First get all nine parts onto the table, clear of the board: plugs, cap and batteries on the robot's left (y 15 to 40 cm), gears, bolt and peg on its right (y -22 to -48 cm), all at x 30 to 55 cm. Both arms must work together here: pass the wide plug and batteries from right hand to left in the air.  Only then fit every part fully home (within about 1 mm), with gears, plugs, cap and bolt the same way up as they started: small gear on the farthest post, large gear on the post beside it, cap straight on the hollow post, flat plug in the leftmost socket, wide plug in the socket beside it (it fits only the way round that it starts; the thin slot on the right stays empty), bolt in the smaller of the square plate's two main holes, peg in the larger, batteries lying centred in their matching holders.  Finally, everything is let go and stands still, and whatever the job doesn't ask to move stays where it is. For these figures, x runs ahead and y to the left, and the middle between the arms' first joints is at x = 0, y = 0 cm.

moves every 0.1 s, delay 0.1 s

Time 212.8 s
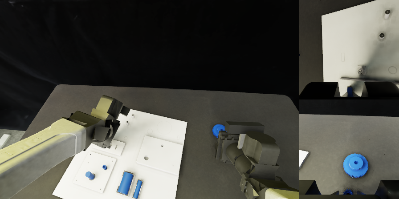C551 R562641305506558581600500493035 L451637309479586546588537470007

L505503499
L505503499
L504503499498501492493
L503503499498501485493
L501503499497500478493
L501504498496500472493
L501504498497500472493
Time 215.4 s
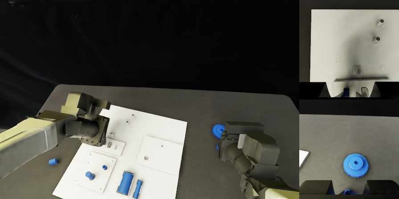C551 R562641305506558582600500493013 L451638309517590540595496470023

L493496499
L494497498
L495497498
R500496500 L496495498
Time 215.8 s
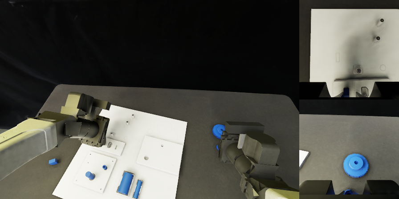C551 R562641305506558582600500493013 L451638308517590540595496470023

R500493500 L496493499
R499487501 L497483499
R497481501 L497473500
R493472503501499500490 L498462503
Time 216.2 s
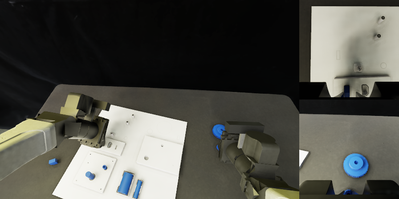C551 R562640305506559581600501493013 L451638306515591538595496470023

R489464505502498500490 L499452507503499501500
R479463509503496500490 L497458506503495501500
R471467511503495500490 L493469502502491501500
R462477512502494500490 L489483496500483501500
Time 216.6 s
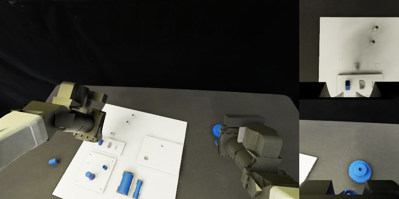C551 R557631308502556583600500497013 L450626308514590541596498473023

R457485513502493501490 L485491495499477501500
R455490515502493501490 L482492495500472501500
R455495517502493500490 L480493495500470501500
R455500518501493500490 L479495493500468501500
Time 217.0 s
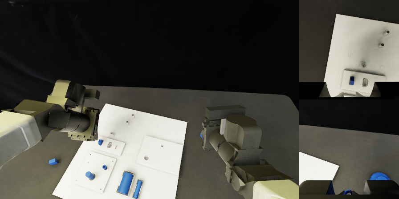C551 R541627313493554584600501508013 L446625307503591542600499495023

R454502519501492500490 L479496493500467500500
R454500520503492501490 L479497491500467500509
R454497522504493501490 L479496491501467500509
R453496522504493501490 L479496492501467501505
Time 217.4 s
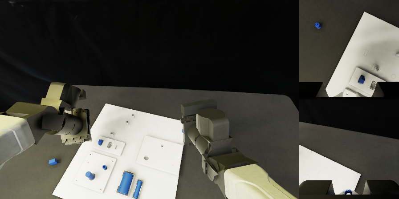C551 R525629317483554583598501519013 L440625304490591540597499526033

R451494524505492501490 L479495492501467501500
R451494524505492501490 L479496492501467501500
R452495523505492501490 L479496491501466501500
R452496523505492501490 L479496491501466501500
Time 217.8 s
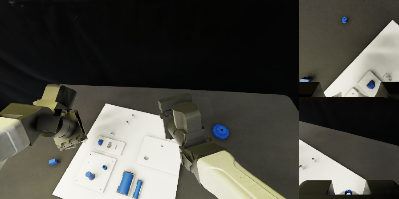C551 R508628324474551582596501529013 L435625302477591535584500554031

R452496522504491501490 L479496491501467501500
R452497521504491501490 L479495491501467501500
R452497520503491501490 L479495492501467501500
R457500516502491501490 L480494493502467501500
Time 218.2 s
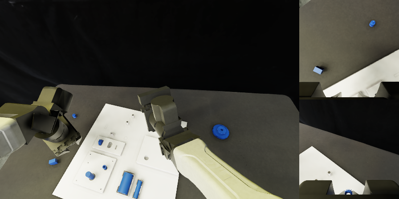C551 R493626331467546582593501537013 L429626298466591526563502577031

R461503512501491500490 L480493495502467501500
R471506507500493499490 L481493497502467502500
R477507505499494499490 L480494497502467502500
R484507502499495499490 L480498496501467502500
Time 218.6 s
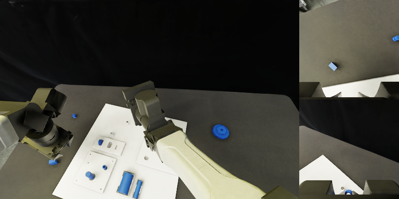C551 R482626336461543581590501543013 L423623295459590516536500593031

R488507501499496499490 L480501494499467502500
R492509500499496498490 L481502494499467502500
R494510499499497498490 L481501495499468502500
R495512499498497498490 L482501495499468501500
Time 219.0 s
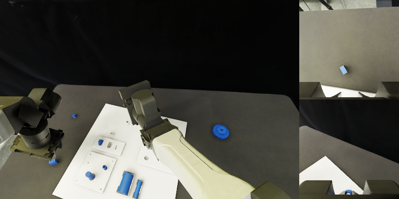C551 R480627336460543581590501544013 L418624292455589501505501600031

R495514498499497499490 L482502495499468501500
R495514499499497499490 L484509495499471501500
R495514499 L486516496499475501500
R495513499 L490520498500481501500
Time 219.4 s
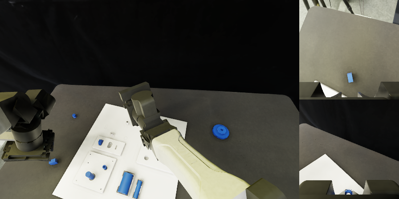C551 R480629336460545580590501545013 L412625290456589488477502597031

R496511499 L494524500500486501500
R496509499 L497522500499491500500
R496509499 L498520503500494500500
R496510498 L499514506501496500500
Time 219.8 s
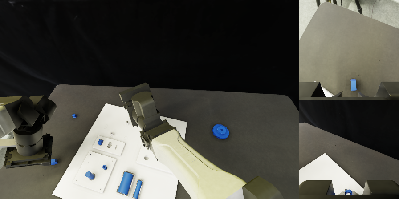C551 R480629337459544580589501545013 L411630288456588482466502594031

R496511497 L499511506
R496511497 L499508506
R497511497 L499508504
R497511497 L499508503
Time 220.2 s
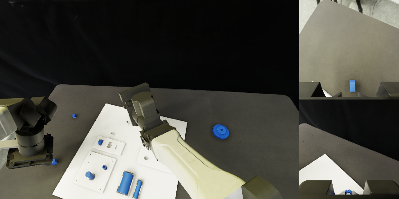C551 R479630337459544580589501545013 L411630289456588483465500594031

R498508497 L499508503
R499503498 L500507503
L500504502
R500497501 L500501502
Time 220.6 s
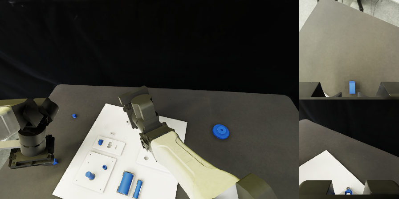C551 R479633336458545579588501547013 L411633289456588482464502593031

R500497501 L501499502
R500497501 L501499501
R500497501
R500498501
R500498501
R500498501
R500498501
R500498501
R500498501
R500498501
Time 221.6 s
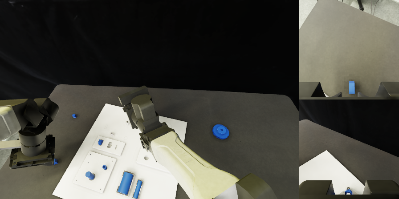C551 R479633336458545579588501547013 L411633289457588482464501593031

R500498501
R500498501
R500498501
R500498501
R500498501
R500498501
R500498501
R500498501
R499498502 L499500501
R498498502502500501490 L497502501
R497499503 L495506501
R497502503502500501490 L494509502
R497505503 L494512501
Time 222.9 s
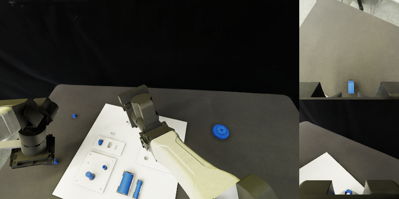C551 R478632337458543579588501547013 L410633290457589483463500593031

R497506504 L495516499
R497509503 L496519496
R498511502 L497520495496500500500
R498511501 L497518494496500500500
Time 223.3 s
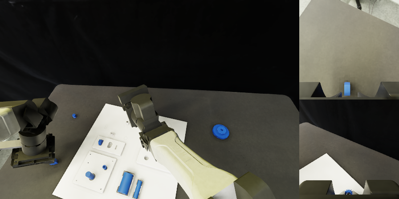C551 R478632337457543580588501547013 L410635291457589484463499593031

R498511501 L498515495497500500500
R498510500 L498511494
R499509500 L498510494
R499508499 L498509494497500500500
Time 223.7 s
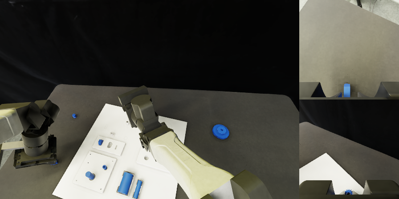C551 R478633338457542580588501547013 L409637292457589484463499593031

R499508499 L498509494497500500500
R499509499 L498509493497500500500
R500509499 L498508494497500500500
R499509499 L498505496
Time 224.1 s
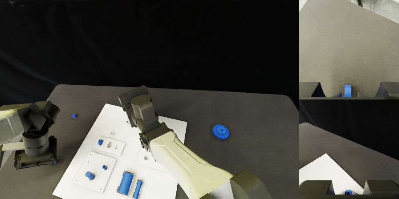C551 R478633338457541580588501547013 L409639290457589482463500593031

R499508499 L499502499
R499505499
R500504500500500500490
R500504500
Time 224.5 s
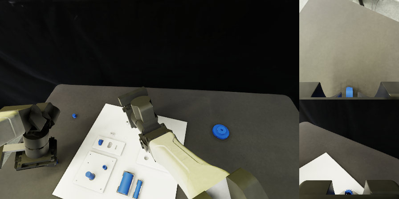C551 R477634338457541580588501547013 L409639290457588482463501593031

R500504501501500500490
R500503501
R500503501
R500504500
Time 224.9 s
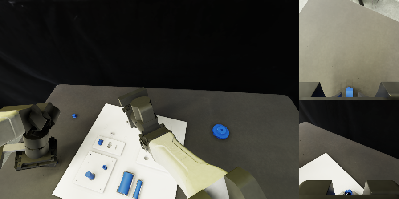C551 R477635339457540581588501547013 L409639290457588482463501593031

R500504500498500500490
R500503500497500499490
R500503500496500498490
R501501500494500497490
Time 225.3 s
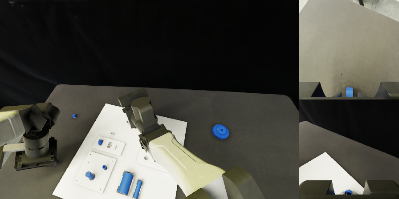C551 R477636339457542580588501547013 L409639290457588482463501593031

R501501500493500497490
R501502500493500496490
R501502500492500496490
R501503500492500496490
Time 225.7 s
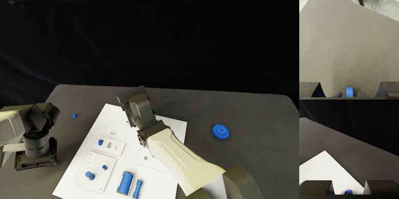C551 R477637339458548577588501547013 L409639290457588482463501593031

R501503500492500496490
R501503500492500496490
R501503500492500496490
R501503500494501497490
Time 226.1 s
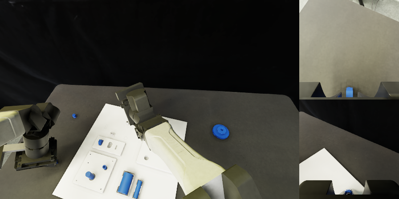C551 R477637339460555574588501547013 L409639290457588482463501593031

R501502500497501498490
R501502499
hold
hold
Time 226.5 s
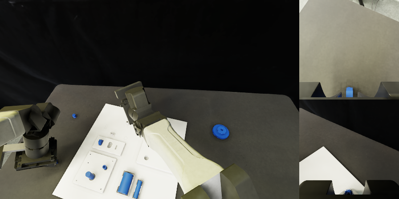C551 R477638339461557572588501547013 L409639290457588482463501593031

hold
R501502500
R501503500
R501505500
R501506500
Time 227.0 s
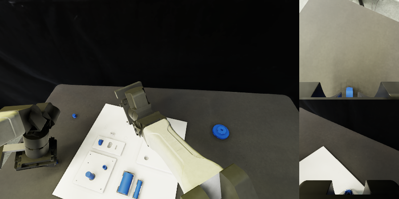C551 R477638339461557572588501547013 L409639290457588482463501593031

R501506500499500500490
R501505500
R501503500
R501503500
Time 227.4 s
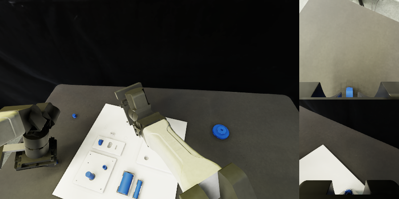C551 R477639339461558572588501547013 L409639290457588482463501593031

R501503500
R501503500
R501503500
R501503500
R501503500
R501503500
R501503500
R501503500
R501503500
R500503500
R500503499
R500503499
R500503500
R501503500
R500503500
R500503499
R500503499
R500501500 L500500500500500500469
R500500500 L500500500500500500469
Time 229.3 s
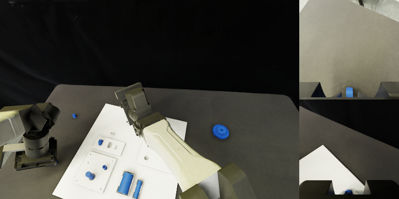C551 R477639339461557572588501547013 L409639290457588482463501593018

R500500499499500500517 L500500500500500500482
R500500499499500500517 L500500500500500500491
R500500499499500500517 L500500500500500500491
R500496500 L500500500500500500491
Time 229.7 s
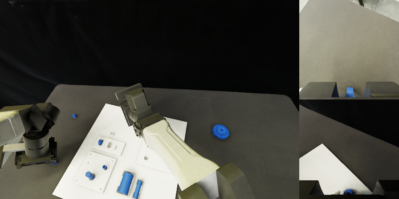C551 R477642339462559571589501546031 L409639290457588482463501593009

R499490500
R499490501
R499490500 L500499500
R499490501
R499489501 L500493500
R499488501 L500487500
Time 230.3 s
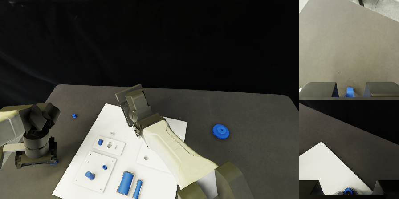C551 R477642339462559571589501546030 L409639290457588482463501593009

R499484501 L502474502501503500491
R499481501 L504461505502505501491
R499474502 L508455509504511501491
R499468503503500501500 L512455509504516502491
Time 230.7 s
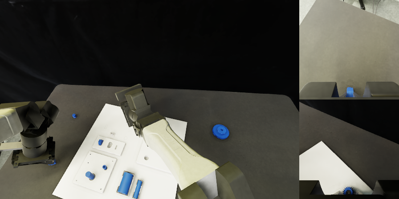C551 R477641338462561570589501546030 L409633290456588482466502594009

R500462503504500501500 L517467507503522502491
R502458502504500502500 L519479507502526503491
R509459501504502501500 L519488507501528503491
R514460500504503502500 L518493509502529503491
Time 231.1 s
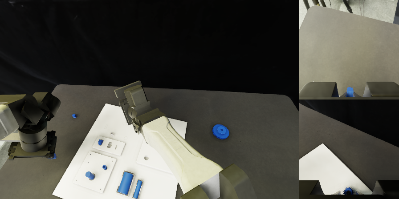C551 R477637338463561570589501546030 L415626291452587493488501599009

R524466499504505501500 L518494510502529503491
R533474498503507501500 L518493513502530504491
R543484495502509500500 L519492514503530504491
R547489494502510500500 L520492514503530504491
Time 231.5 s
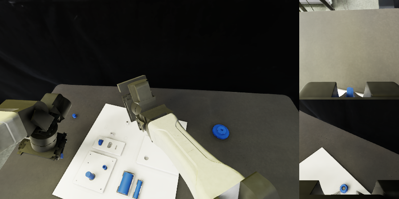C551 R484630336465560572590502543030 L421627292449586506517503598009

R550490494502510500523 L519493513502530504491
R551486496504511500523 L519492514501530504491
R551481498505511501513 L520492514501530504491
R551480498506512501500 L520492514501530504491
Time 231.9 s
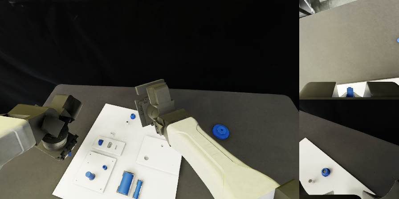C551 R500632332473564572594502534054 L428627295450585519545506589009

R551481497506512500500 L521492513500530504491
R551483496506511500500 L521492513500530504491
R551485495505511499500 L521492512499530504491
R551487495505511499500 L522493511499530504491
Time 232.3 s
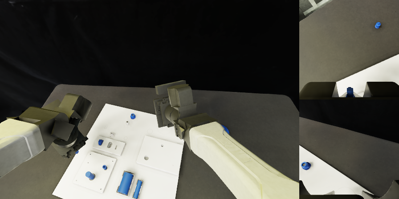C551 R516631330481564574597502523053 L434626297454583530568512572009

R551487494505511499500 L523493511498530504491
R551488493505511499500 L524494511497530503491
R551487493505511499500 L525494511496530503491
R552487494504510499500 L525495511496530503491
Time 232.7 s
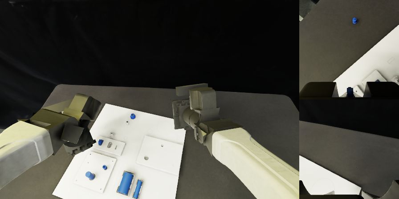C551 R532630327489565575599502512053 L439626299459583538585519550009

R552487494504510499500 L527495513496531503491
R551488492504510498500 L528495514495531503491
R549492490503509498500 L528496516495531503491
R547494490503508498500 L529497516494530504491
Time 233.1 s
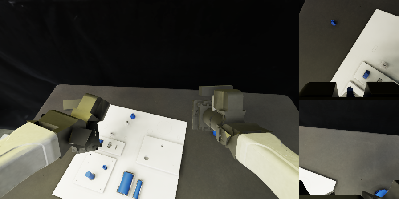C551 R548629324498565576600502500053 L445625300466583544594526522009

R543497492503507498500 L528498514493530504491
R540500492503507498500 L528499513493530504491
R533502493504505498500 L526499511492529504491
R527503495504503498500 L525499510492527505491
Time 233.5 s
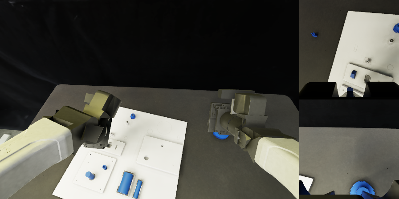C551 R562632321506566574599502490053 L452625303474585546594532494009

R520504497504502498500 L521504508493523504491
R514503500505501498500 L518509505494519503491
R508503501505500498500 L512517503495513502491
R505505501504499498500 L510522504497509500491
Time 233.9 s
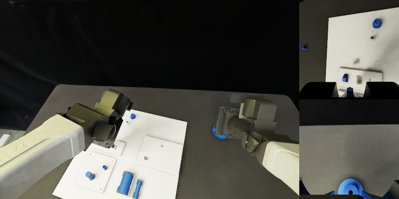C551 R567634320509566575599502487053 L456626304478586546590536475009

R504504501503499498500 L508523504498506499491
R504504501503499498500 L508523503499504498491
R504505500 L508518503499503498491
R504506499 L508513504500502497491
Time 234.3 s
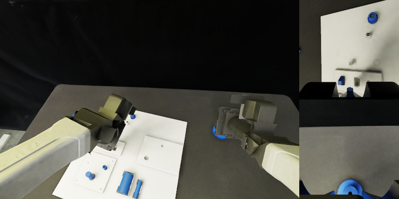C551 R567634321509564576599502487053 L457631304478587545589537472009

R504506498 L508509504500502497491
R504505499 L508508503500502498491
R503506498 L507507502499502498491
R503506498 L506507501499502498491
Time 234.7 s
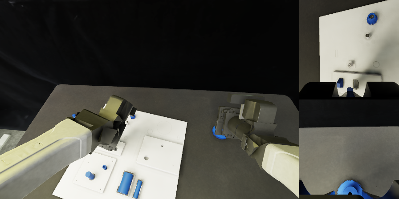C551 R567634321509563577599501487053 L457632305479586546589536473009

R503505498 L506508501499502498491
R502503500 L506507501
R501500501 L504505500
L503502500
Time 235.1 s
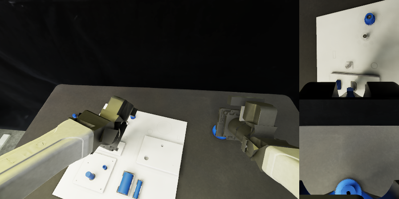C551 R568635321509563577599500488053 L458634305480587545589535471009

hold
R499502499
R499502499
R500502499
R500502499
R500502499
R500502499
R500502499
R500502499
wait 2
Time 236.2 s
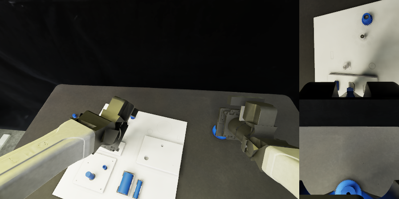C551 R568635321509563577599500488053 L459634305481587545589535471009

R500501500 L498501501
R500502501 L497503501499499501491
R500504501 L497504501
R501506501 L497506501
R501506502500499500500 L498506501
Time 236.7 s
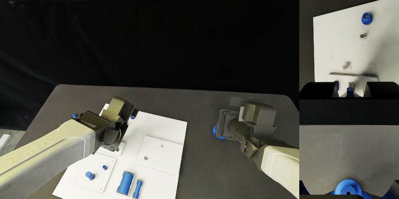C551 R568637320509564576599500488053 L459635305481587545589535470009

R501507502 L498507501499500501491
R501506503 L498507501
R501505503 L498508501498499501491
R501502504 L498507501
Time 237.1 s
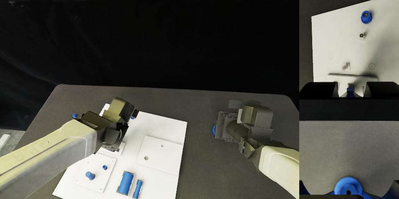C551 R568640320508565575599501488053 L459636305481588544589535470009

R501500504 L499506501
R501498504 L499507501
R501498504 L499507501
R501498503 L501507501499500501491
